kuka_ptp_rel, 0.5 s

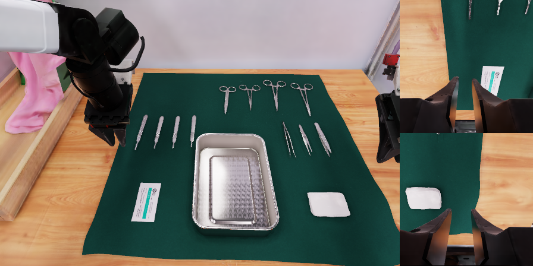R joints -11 75 55 -49 -5 -11, 254 -350 119, 36 1 -93, 1 -100 -1, 28. L joints -25 97 73 -51 -8 -23, 304 172 105, 29 1 -96, -1 -100 -1, 20. Camera -69 -10 494, 71 2 -70, 2 -100 -1

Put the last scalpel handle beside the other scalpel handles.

R: GRIP(28.3)
L: PTP_REL {A1 -0.52, A2 -6.09, A3 -5.75, A4 0.35, A5 -0.34, A6 -0.22}
L: GRIP(20.2)
